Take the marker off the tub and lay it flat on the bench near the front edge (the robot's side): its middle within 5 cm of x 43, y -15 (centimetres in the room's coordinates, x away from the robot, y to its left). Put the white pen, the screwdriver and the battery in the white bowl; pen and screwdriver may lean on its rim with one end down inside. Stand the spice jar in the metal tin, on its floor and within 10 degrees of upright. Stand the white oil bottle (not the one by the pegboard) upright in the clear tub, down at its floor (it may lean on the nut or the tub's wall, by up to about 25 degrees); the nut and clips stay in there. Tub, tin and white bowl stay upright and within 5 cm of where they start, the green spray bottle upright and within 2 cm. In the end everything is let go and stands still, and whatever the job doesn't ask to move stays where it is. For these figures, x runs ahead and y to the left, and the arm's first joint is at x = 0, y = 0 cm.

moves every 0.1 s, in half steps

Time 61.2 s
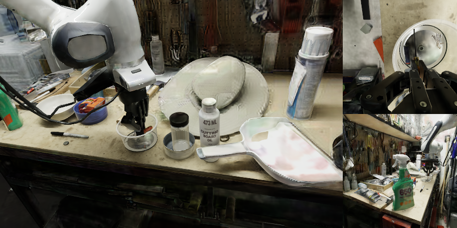C534 R471603377500600501526499597010e381476330

R496500499499500502490
R496500499499500502490
hold
hold
hold
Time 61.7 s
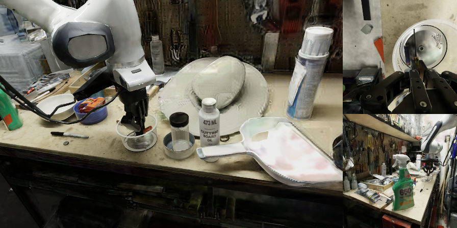C534 R471603377500600501526499597010e381476330

hold
R500470500
R503440499
R501398503
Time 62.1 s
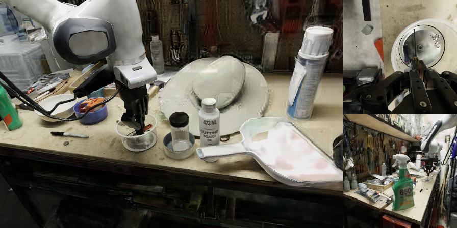C534 R471601378498600501525499597010e380476329

R497364503501498498490
R470374516498492499490
R443400529497486501490
R428434536497484501490
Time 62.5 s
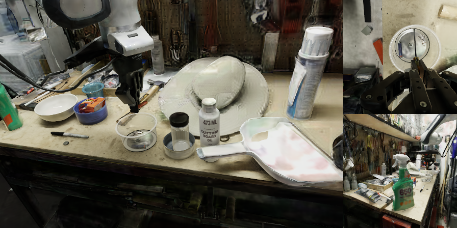C534 R468584382496600502520498598010e376472323

R419470541495484502490
R415494542495482502490
R413506541495482502490
R411512540496480500490
